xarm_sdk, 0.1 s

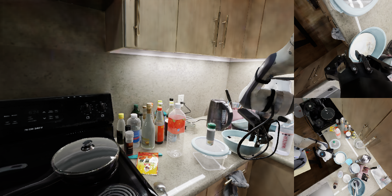R 553 -332 123, 19 -11 -98, 88 -41 22, 39. Camera 172 475 490, 89 -42 -20, -42 -91 2
arm.set_servo_cartesian([552.9, -332.5, 123.4, 167.3, 0.8, 64.8])
arm.set_gripper_position(375)

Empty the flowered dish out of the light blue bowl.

arm.set_servo_cartesian([557.7, -328.9, 127.0, 165.5, 0.3, 57.8])
